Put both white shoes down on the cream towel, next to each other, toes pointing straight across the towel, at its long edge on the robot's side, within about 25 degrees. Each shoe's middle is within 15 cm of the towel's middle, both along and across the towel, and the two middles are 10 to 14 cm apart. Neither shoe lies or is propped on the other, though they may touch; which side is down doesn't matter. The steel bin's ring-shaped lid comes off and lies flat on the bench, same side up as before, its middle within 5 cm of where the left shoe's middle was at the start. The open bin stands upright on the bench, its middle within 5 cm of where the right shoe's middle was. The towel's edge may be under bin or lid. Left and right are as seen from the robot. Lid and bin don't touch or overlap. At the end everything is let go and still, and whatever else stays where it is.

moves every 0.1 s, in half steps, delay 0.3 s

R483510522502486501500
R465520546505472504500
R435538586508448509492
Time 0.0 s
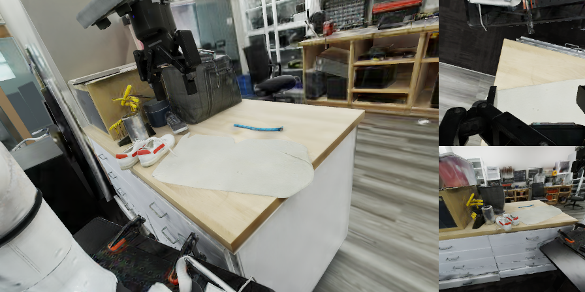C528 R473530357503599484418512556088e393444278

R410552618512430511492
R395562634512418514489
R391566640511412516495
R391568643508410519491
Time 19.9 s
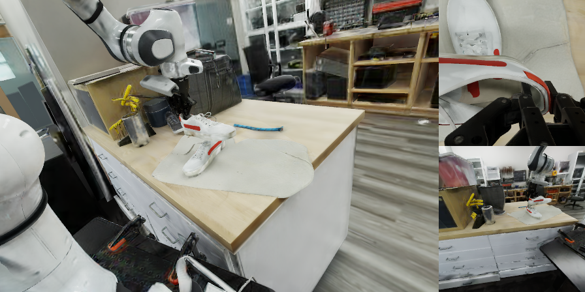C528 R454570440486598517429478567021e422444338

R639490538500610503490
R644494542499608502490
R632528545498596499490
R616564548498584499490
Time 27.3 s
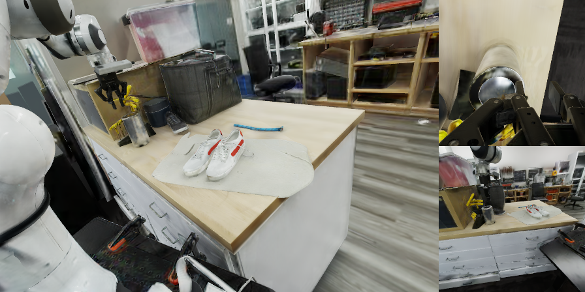C528 R372556489496600499436497423034e404473373

R514512518502496491500
R513512512502498491500
R511512508500500493500
R507514508500500493500
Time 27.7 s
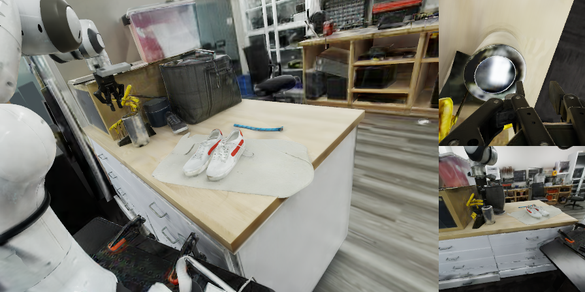C528 R368558493496600500445498416034e401480377

R501512506
R499506504
hold
hold
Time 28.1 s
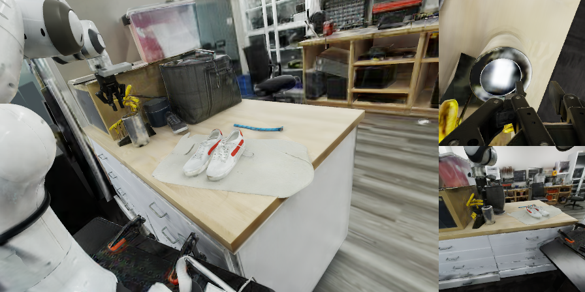C528 R370559494499600500446499416034e401481378

R501496498
R502498497
R502500497
R502500497
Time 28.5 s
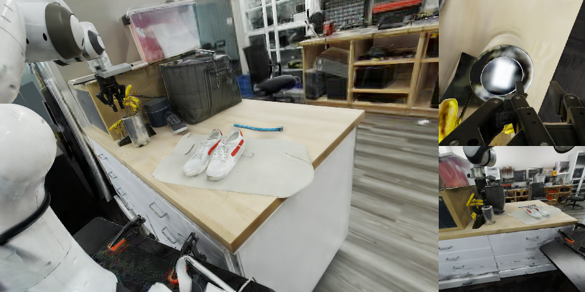C528 R369559495500600500447500415034e400483379

R502500497
R502500497
R502500497
hold
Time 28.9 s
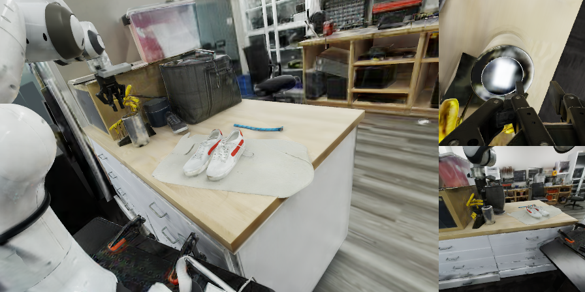C528 R369559495500600500446500416034e400483379

hold
R500500497
R500500497
R500500497
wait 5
R502518501
R504538505
R502552507
R502556511
R496556515
